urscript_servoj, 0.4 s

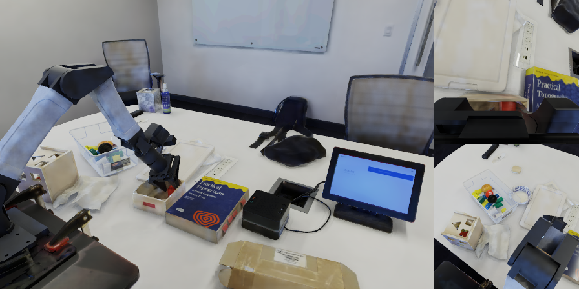R joints -6 140 72 12 3 -23, 469 -80 40, 56 -12 -82, 19 -94 27, 50. Camera -145 -630 615, 77 45 -44, 50 -86 0
servoj([-0.1103, 2.4390, 1.2624, 0.2078, 0.0588, -0.4073])
rq_move(82)

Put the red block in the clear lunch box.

servoj([-0.1117, 2.4698, 1.2918, 0.2210, 0.0654, -0.4099])
rq_move(81)
